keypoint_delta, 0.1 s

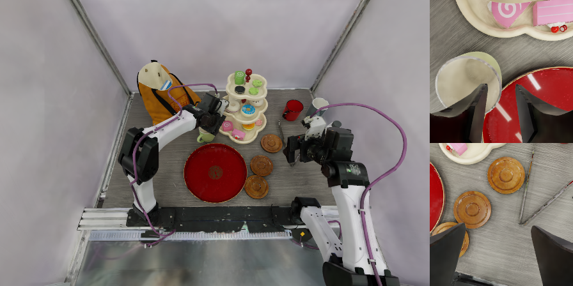R 296 633 334, -21 61 76, 96 0 26, 82. L -23 740 500, 32 83 46, 82 0 -58, 36. Camera 854, -2 87 50, 100 2 0

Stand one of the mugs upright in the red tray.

R500500500495500499504500501 L501518502497500502504500497
